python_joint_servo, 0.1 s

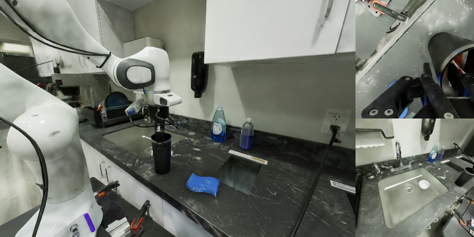R joints -22 -41 0 -168 3 128 26, 284 -111 147, 4 2 -100, 78 63 4, 31. Camera -101 -460 400, 79 54 -27, 56 -83 -1
arm.servo_j([-0.392, -0.721, -0.008, -2.936, 0.049, 2.241, 0.450])
arm.gripper.move(0.031)

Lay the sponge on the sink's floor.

arm.servo_j([-0.395, -0.738, -0.010, -2.906, 0.047, 2.187, 0.445])
